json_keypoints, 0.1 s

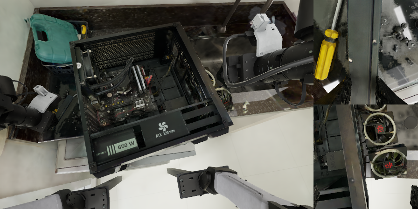R 277 -274 299, 44 2 -90, 1 -100 -2, 94. L 287 312 60, 14 -8 -99, -46 -89 1, 28. Camera 95 -13 613, 36 -12 -93, -14 -99 7
{"right": {"points": [224.4, -277.1, 407.2, 276.6, -217.4, 300.7, 277.4, -331.3, 298.1]}, "left": {"points": [270.1, 321.3, 178.0, 276.2, 290.3, 59.8, 298.0, 332.9, 59.4]}}

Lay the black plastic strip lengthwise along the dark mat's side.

{"right": {"points": [224.3, -277.1, 407.2, 276.5, -217.3, 300.7, 277.3, -331.3, 298.1]}, "left": {"points": [276.5, 321.2, 176.4, 284.1, 292.8, 58.1, 302.6, 331.2, 57.8]}}
